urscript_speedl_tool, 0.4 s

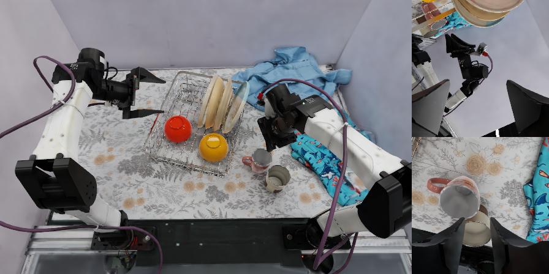R 202 705 389, -11 94 31, 94 0 35, 34. L -146 541 461, 76 59 28, 6 -48 87, 80. Camera 849, -2 86 52, 100 2 0

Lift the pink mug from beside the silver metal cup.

speedl(in_tool([-0.033, 0.005, 0.089, 0.00, -0.01, 0.00]), a=5) # right
rq_move(161) # right
speedl(in_tool([0.000, 0.000, 0.000, 0.00, 0.00, 0.00]), a=5) # left
rq_move(33) # left
